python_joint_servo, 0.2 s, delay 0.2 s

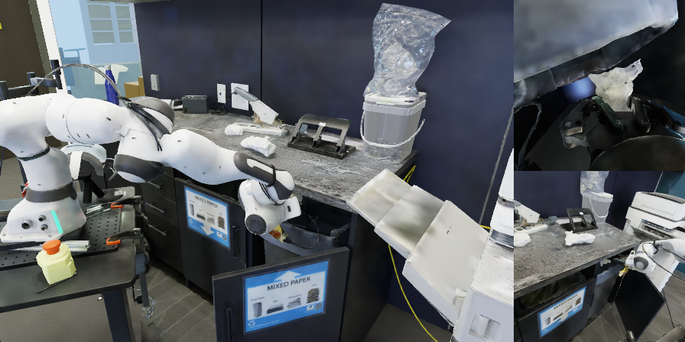R joints -41 86 49 -76 69 147 -130, 790 65 -122, 66 72 -19, -64 68 35, 51. Camera 315 -1036 493, 26 88 -39, 96 -28 0
arm.servo_j([-0.724, 1.502, 0.847, -1.328, 1.199, 2.558, -2.274])
arm.gripper.move(0.051)

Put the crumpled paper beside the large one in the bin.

arm.servo_j([-0.657, 1.527, 0.809, -1.253, 1.233, 2.537, -2.276])
arm.gripper.move(0.011)
